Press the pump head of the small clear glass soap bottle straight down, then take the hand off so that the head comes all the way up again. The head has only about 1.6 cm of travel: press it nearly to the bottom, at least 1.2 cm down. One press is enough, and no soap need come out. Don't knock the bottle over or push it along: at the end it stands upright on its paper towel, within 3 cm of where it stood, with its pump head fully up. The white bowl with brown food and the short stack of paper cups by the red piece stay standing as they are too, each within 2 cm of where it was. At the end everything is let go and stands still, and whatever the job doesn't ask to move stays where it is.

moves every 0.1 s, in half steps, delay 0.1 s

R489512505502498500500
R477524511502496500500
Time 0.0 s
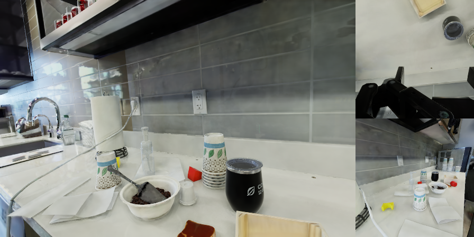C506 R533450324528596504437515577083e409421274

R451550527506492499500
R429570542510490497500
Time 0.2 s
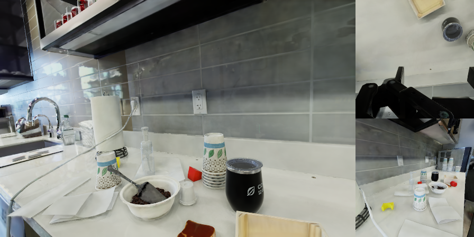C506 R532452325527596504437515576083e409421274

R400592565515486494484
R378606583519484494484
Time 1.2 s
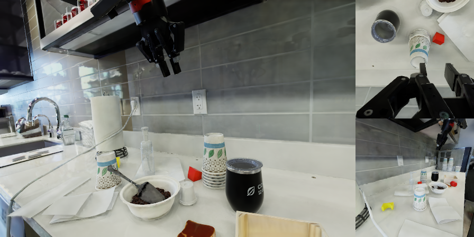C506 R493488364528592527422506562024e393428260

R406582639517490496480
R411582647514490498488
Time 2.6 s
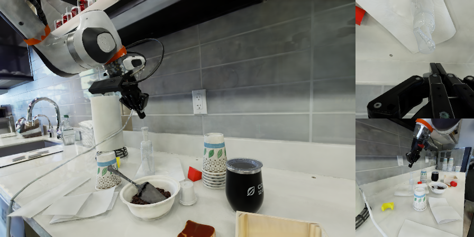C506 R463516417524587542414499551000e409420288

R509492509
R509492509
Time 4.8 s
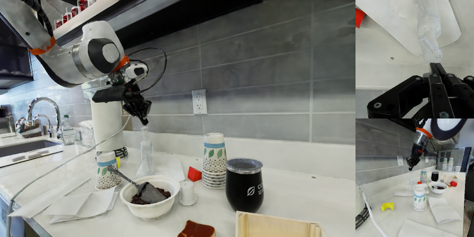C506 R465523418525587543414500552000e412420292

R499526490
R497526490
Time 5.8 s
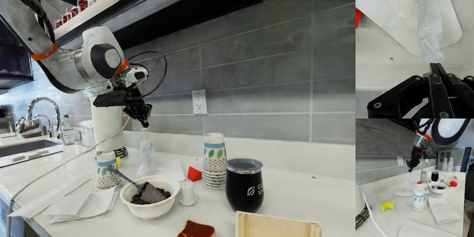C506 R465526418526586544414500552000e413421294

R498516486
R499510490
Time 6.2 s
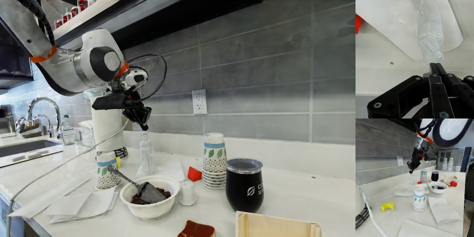C506 R465528417525587543414500552000e413421294

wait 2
R500490498
R500482498
R500462498500500500518
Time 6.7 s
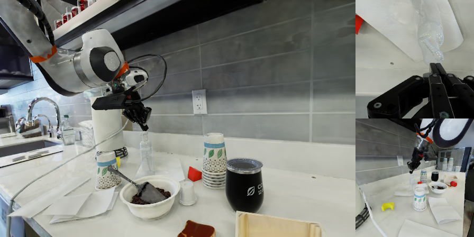C506 R465528417526587543414500552000e413421294

R500444498500500500518
R495422489500500500540
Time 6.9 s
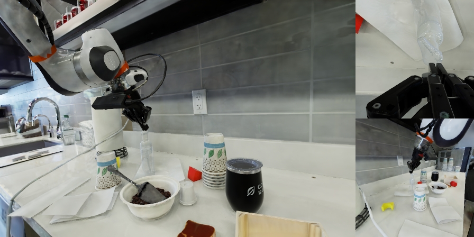C506 R465527417526586543415500552006e413420293

R488406483498498500540
R474398463498496500540
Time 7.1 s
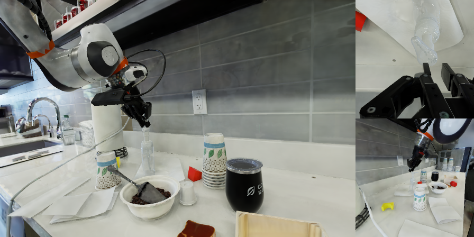C506 R465523416527587542415500553023e411420291

R461394449500496500540
R451400436502494500540
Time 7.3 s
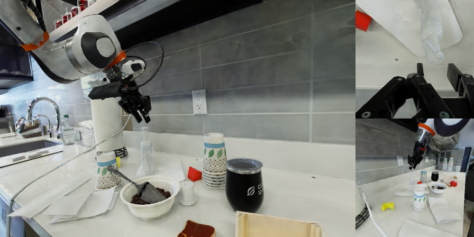C506 R464519413527587541416501554039e407421286

R444410425504494500540
R449430432504494500532
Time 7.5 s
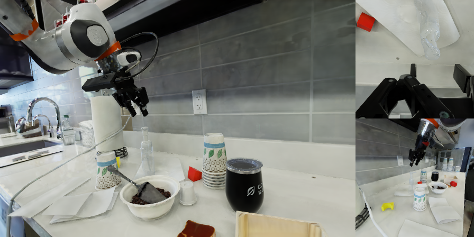C506 R461513409527588540416501554056e403421280

R456444441506494501524
R468458462506494501515
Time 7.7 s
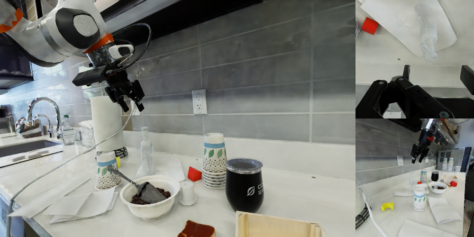C506 R458509404527587540416502554072e399423273

R478466481506494503507
R485472494504494502500
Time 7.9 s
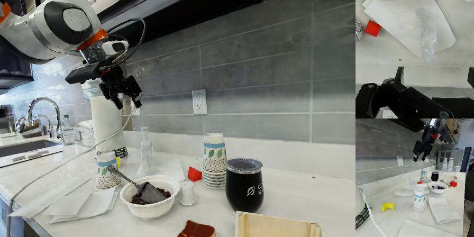C506 R457508401528587541416502554084e397424269

R488474503504494504500
R487474505504492504500
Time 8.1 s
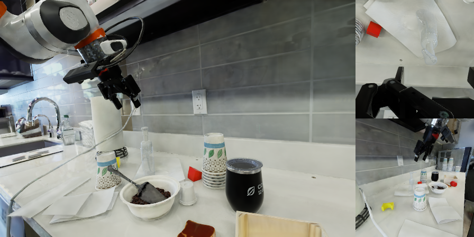C506 R457508400528587541416502554084e396424267

R487472507504492504500
R489474505504494502500
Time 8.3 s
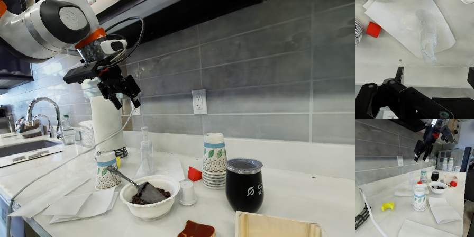C506 R456508400527587541415501553084e396425267

R491478505
R495486506
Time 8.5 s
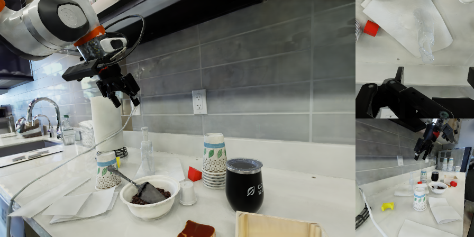C506 R456506400526587542415500552084e396425266

R497494506
R502500504
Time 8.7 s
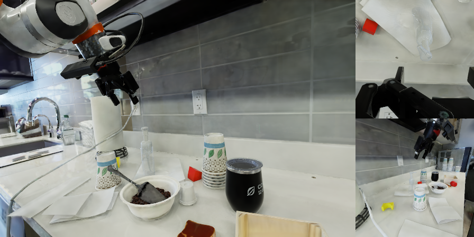C506 R455505400526586543414500552084e396425265

R502502502
R502502502
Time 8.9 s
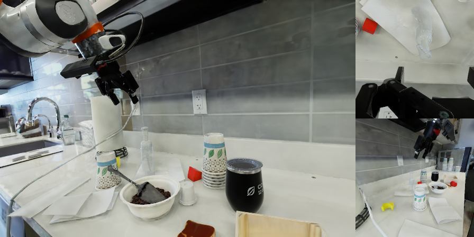C506 R455504400526586543414500551084e396425265

R502502502
R502502504
R502502504
R502502502
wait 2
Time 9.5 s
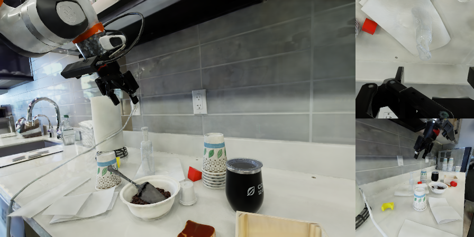C506 R455505400526587543414500551084e396425265

hold
hold
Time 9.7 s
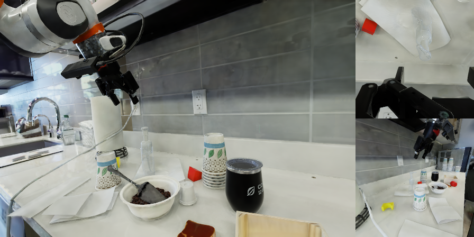C506 R455505400526587543414500551084e396425265

hold
hold
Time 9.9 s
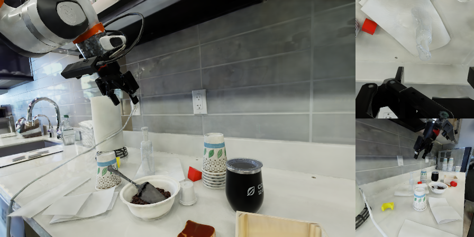C506 R455505401526587543414500551084e396425265

hold
hold
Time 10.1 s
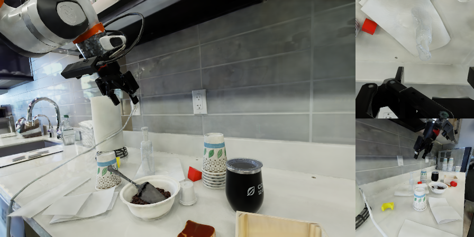C506 R455505401526587543414500551084e396425265

hold
hold
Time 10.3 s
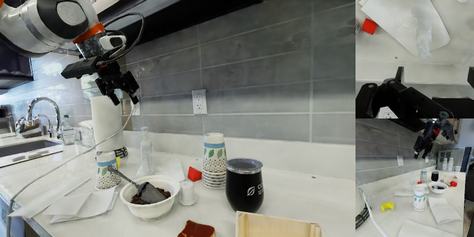C506 R455505401526587543414500551084e396425265

hold
hold
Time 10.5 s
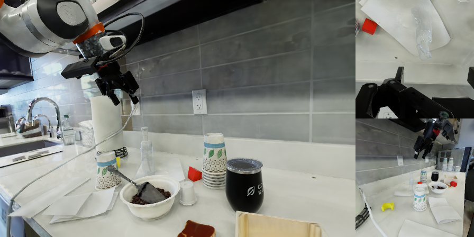C506 R455505401526587543414500551084e396425265

hold
hold
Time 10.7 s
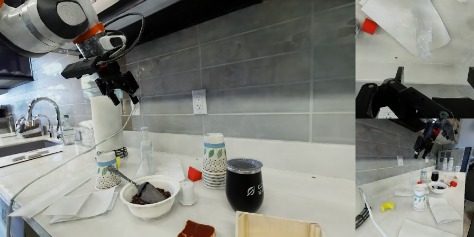C506 R455505400526587543414500551084e396425265

done
